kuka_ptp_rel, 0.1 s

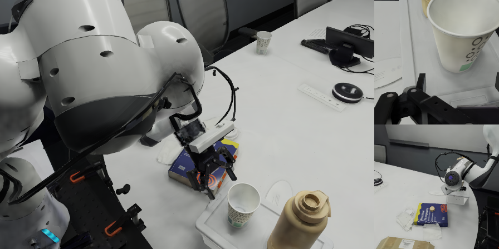R joints -67 43 55 -138 -105 102 -25, 433 -229 182, 2 -75 -66, -100 -2 -1, 88. Camera 55 -498 888, 47 54 -70, 75 -66 0

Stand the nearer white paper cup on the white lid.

PTP_REL {A1 -0.12, A2 -0.88, A3 0.86, A4 -0.23, A5 1.07, A6 0.18, A7 -0.14}
